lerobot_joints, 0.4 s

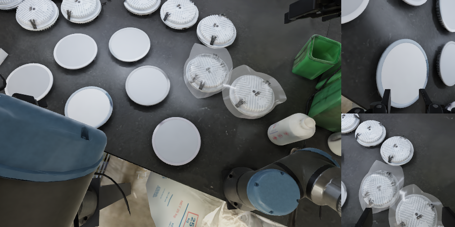R joints -72 -54 -110 -78 84 15, 377 -351 437, 50 3 -87, 4 -100 -2, 87. L joints -23 -70 -135 -92 62 54, 316 384 152, 31 -55 -78, 24 -74 62, 40. Camera 60 -9 757, 32 -6 -95, -8 -100 4
{"right_j1.pos": -71.8, "right_j2.pos": -54.1, "right_j3.pos": -110.2, "right_j4.pos": -77.6, "right_j5.pos": 84.0, "right_j6.pos": 14.6, "right_grip.pos": 100, "left_j1.pos": -22.6, "left_j2.pos": -70.1, "left_j3.pos": -134.9, "left_j4.pos": -91.6, "left_j5.pos": 61.9, "left_j6.pos": 53.7, "left_grip.pos": 46}

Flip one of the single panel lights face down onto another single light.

{"right_j1.pos": -71.8, "right_j2.pos": -54.1, "right_j3.pos": -110.2, "right_j4.pos": -77.6, "right_j5.pos": 84.0, "right_j6.pos": 14.6, "right_grip.pos": 100, "left_j1.pos": -18.9, "left_j2.pos": -83.0, "left_j3.pos": -140.1, "left_j4.pos": -83.2, "left_j5.pos": 62.2, "left_j6.pos": 55.8, "left_grip.pos": 43}
